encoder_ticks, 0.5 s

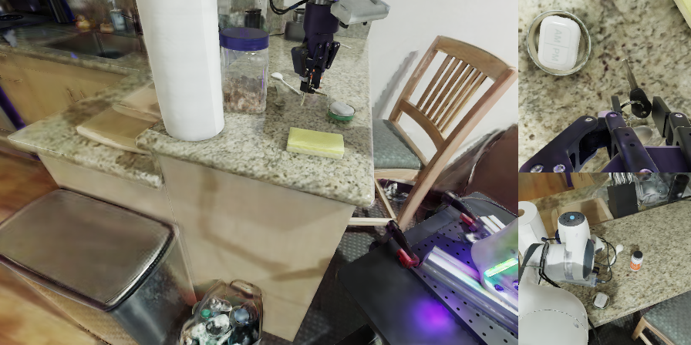R joints 15 -2 9 -123 1 121 10, 482 224 82, -1 0 -100, -21 98 0, 33. Camera 25 613 313, 65 -38 -66, -46 -88 5
2224,2029,2153,645,2061,3430,2166,33

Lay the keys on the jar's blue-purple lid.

2209,2071,2152,769,2052,3352,2323,0
